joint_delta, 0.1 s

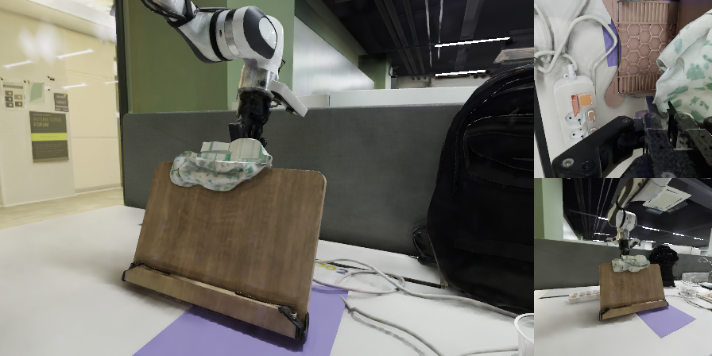R joints 9 47 -12 -60 10 89 -91, 682 35 243, -30 1 -96, -96 3 30, 10. Camera 87 -332 315, 88 45 -13, 46 -89 2

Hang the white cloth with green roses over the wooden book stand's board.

R500497501495499502501490
